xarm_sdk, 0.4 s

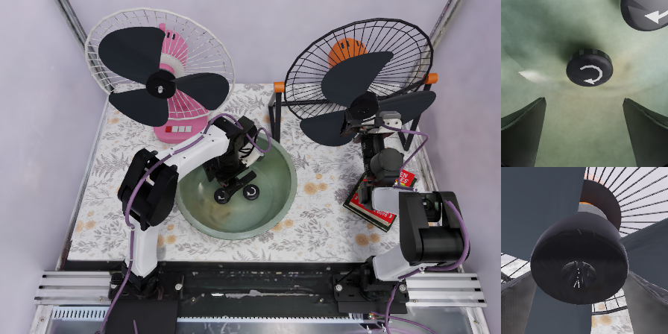R 428 -291 251, 95 6 30, 6 -100 1, 84. L 278 110 81, -1 1 -100, -76 -64 0, 79. Camera -171 11 966, 51 1 -86, 1 -100 -1
right.set_servo_cartesian([427.8, -291.1, 250.9, 1.2, -72.6, -177.7])
right.set_gripper_position(822)
left.set_servo_cartesian([277.9, 110.0, 80.7, -179.9, 1.0, -49.9])
left.set_gripper_position(775)

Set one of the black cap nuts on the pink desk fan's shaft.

right.set_servo_cartesian([434.1, -290.2, 246.1, -0.9, -73.5, -175.2])
right.set_gripper_position(423)
left.set_servo_cartesian([278.1, 109.9, 80.9, -179.9, 0.9, -49.9])
left.set_gripper_position(765)
